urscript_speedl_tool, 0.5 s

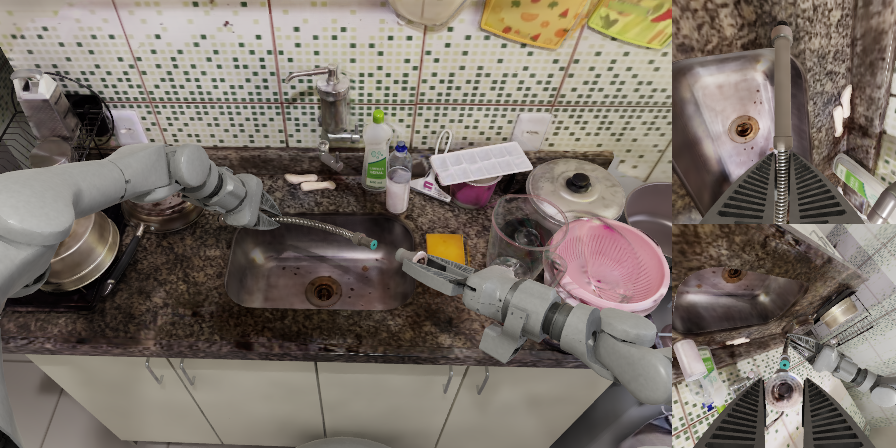R 125 785 527, -73 29 62, -67 -48 -56, 44. L -159 899 727, 35 86 36, 16 -43 89, 14. Camera 1030, -2 79 62, 100 3 0

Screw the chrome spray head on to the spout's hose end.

speedl(in_tool([-0.001, 0.000, 0.002, 0.00, 0.00, 0.00]), a=5) # right
rq_move(255) # right
speedl(in_tool([0.000, 0.000, 0.000, 0.00, 0.00, 0.00]), a=5) # left
rq_move(255) # left
